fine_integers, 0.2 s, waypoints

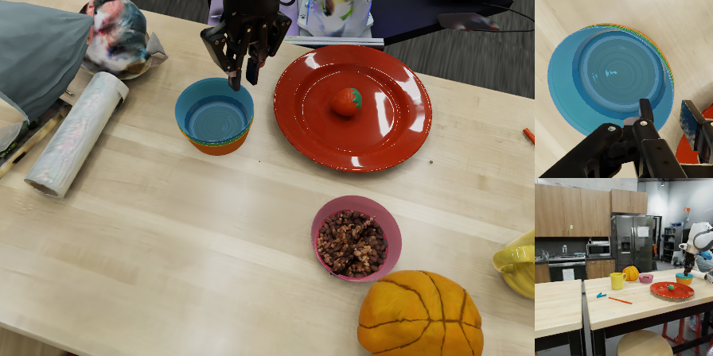R 384 -204 90, 23 -14 -96, -57 78 -25, 29. Camera 779 -169 540, -45 0 -89, 0 100 0
38439,-20433,9001,-9304,27973,-3022,2882

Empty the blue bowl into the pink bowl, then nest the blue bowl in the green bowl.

38093,-19747,15854,-9379,28826,-3472,7004
